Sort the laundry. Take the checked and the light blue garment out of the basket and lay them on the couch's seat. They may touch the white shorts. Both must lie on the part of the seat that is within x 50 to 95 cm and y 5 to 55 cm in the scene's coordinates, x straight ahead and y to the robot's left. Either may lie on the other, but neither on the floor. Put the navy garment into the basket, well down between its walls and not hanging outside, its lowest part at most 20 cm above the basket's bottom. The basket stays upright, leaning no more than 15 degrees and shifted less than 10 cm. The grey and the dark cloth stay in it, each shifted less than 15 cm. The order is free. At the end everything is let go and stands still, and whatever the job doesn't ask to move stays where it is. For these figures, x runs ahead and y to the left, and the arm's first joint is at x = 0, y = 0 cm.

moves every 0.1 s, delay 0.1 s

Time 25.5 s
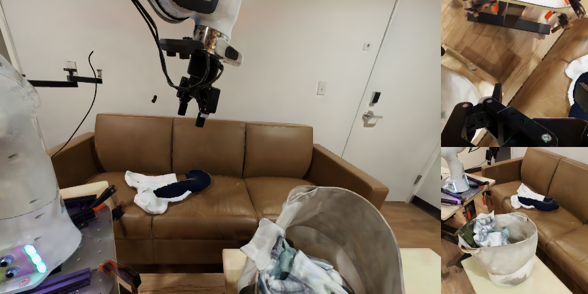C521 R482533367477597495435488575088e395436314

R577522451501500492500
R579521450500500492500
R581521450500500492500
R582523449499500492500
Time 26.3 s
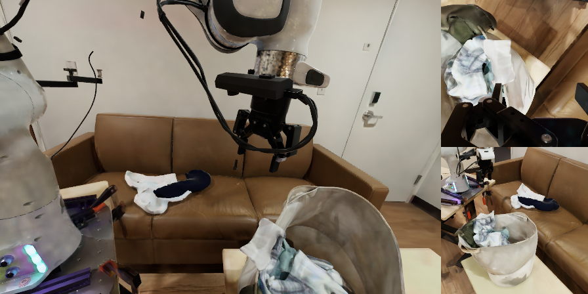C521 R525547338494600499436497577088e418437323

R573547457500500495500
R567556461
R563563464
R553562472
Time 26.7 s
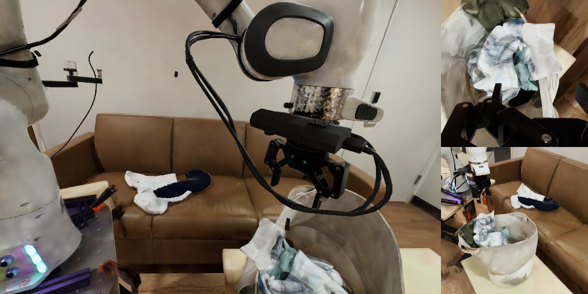C521 R545562324500600501438499578088e437443329

R544558478
R533543486
R525530492
R518515497
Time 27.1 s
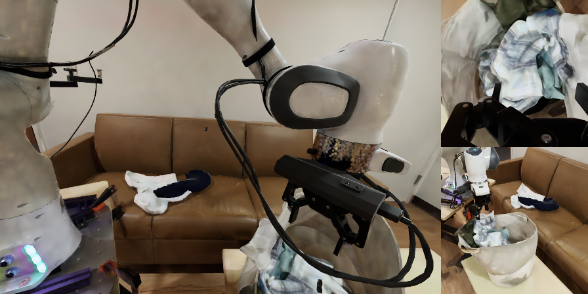C521 R554578318499600499437500578088e451451333

R513505500
R510499501
R508498501
R505499500
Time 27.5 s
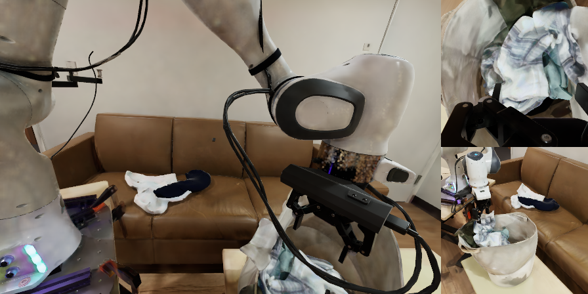C521 R556579318499600499437501578088e454453333

R502501499
R501502499
hold
hold
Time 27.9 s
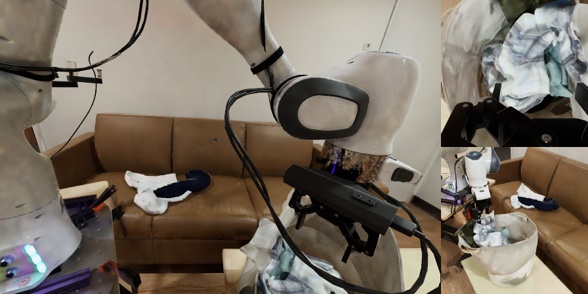C521 R557579318500600500437500577088e455453333

hold
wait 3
R499505501
R499510501
R499525502
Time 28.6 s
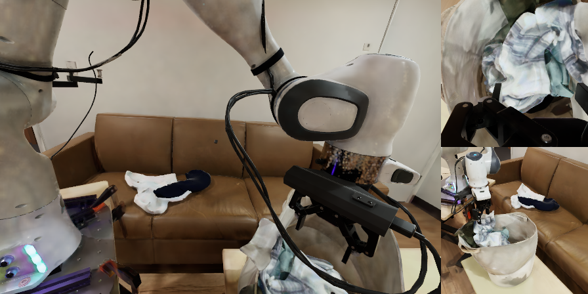C521 R557580318500600500437500577088e456454333

R498539502
R497555502
R496567501
R496564501
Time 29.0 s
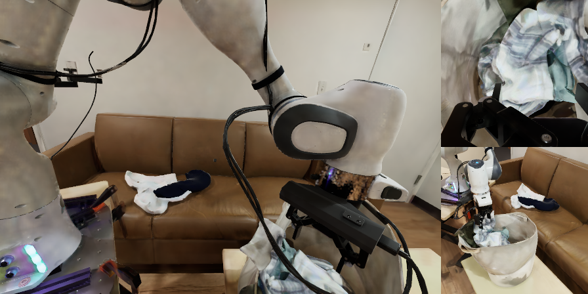C521 R557592320500600500437500578088e461459334

R497557500
R499546500
R502538500
R503534500
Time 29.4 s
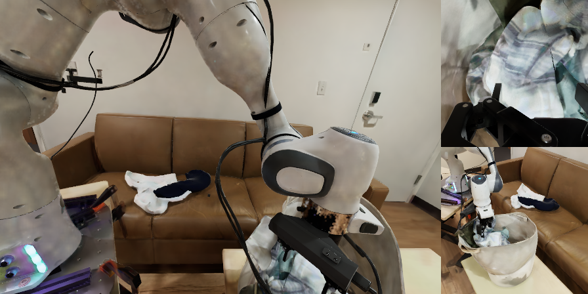C521 R556608320500600499437500578088e467466335

R502534500
R502530500
R502525500
R503515500
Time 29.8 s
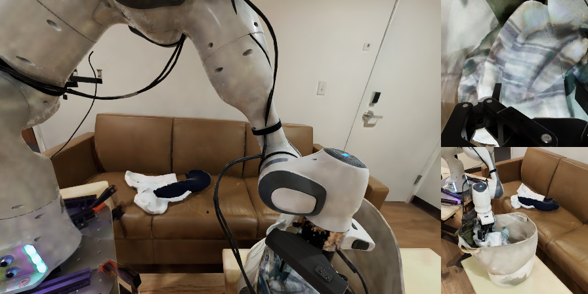C521 R556618320500600499437500578088e472472335

R503507500
R502502500501499500460
R501500501501499500460
R500501501501499501460
